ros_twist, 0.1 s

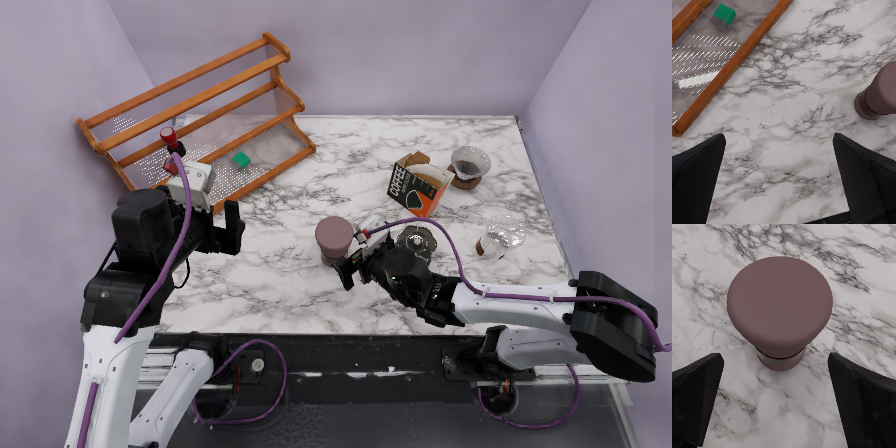R 225 4 127, 73 62 -29, 66 -75 2, 89. L 226 259 275, 86 -23 -46, -26 -97 0, 89. Camera -112 44 852, 49 -1 -87, -1 -100 0

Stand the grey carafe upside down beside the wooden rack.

right_twist: {linear: {x: -0.028, y: -0.023, z: 0.205}, angular: {x: -0.02, y: 0.03, z: 0.00}}
right_gripper: {position: 0.090}
left_twist: {linear: {x: 0.000, y: 0.000, z: 0.000}, angular: {x: 0.00, y: 0.00, z: 0.00}}
left_gripper: {position: 0.089}
